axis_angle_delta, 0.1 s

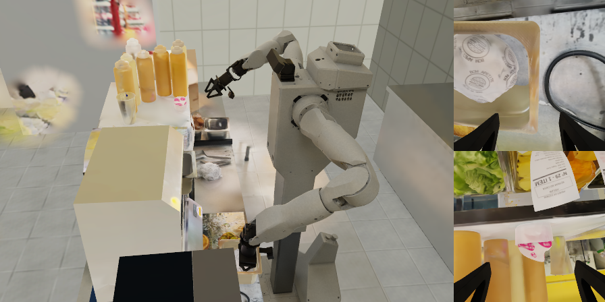R 417 -310 540, 80 8 -60, -3 99 9, 77. L 334 507 167, 8 -15 -98, 13 98 -14, 55. Camera 529 1580 1467, -9 -82 -56, -99 11 0

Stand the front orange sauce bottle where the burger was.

right position: 0.4 -3.5 1.9; rotation: -0.31 -0.90 -0.31 4.7; gripper: 8.0
left position: 0.0 0.0 0.0; rotation: -0.90 0.27 0.35 0.1; gripper: 5.7
